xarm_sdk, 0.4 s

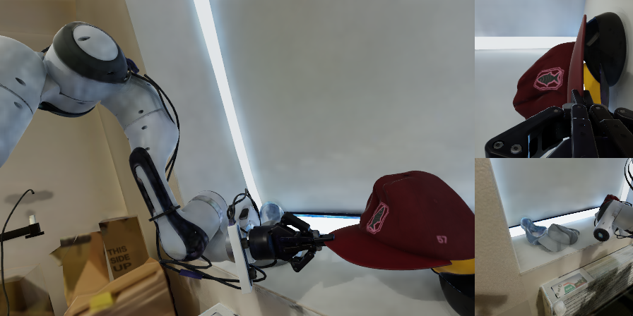R 495 -272 130, 17 -98 -4, 1 4 -100, 4. Camera 36 -453 323, 80 60 3, 59 -76 -27
arm.set_servo_cartesian([495.3, -271.7, 129.7, -92.3, 0.9, -170.0])
arm.set_gripper_position(37)

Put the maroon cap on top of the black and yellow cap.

arm.set_servo_cartesian([509.8, -304.9, 144.6, -89.6, 0.1, -172.3])
arm.set_gripper_position(0)
